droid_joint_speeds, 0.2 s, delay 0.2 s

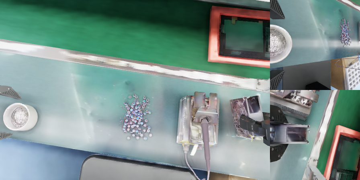R joints 4 -83 -4 -133 -132 57 -53, 344 -285 140, 32 11 -94, 31 -95 -1, 43. L joints -6 104 -55 -87 42 -42 -56, 240 420 77, 0 -64 -77, -100 0 1, 108. Camera 203 43 924, 21 3 -98, 16 -99 0

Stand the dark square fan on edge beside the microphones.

[-0.20, 0.33, 0.00, 0.10, 0.90, 0.18, 0.77, 0.74, 0.00, 0.00, 0.00, 0.00, 0.00, 0.00, 0.00, 0.00]
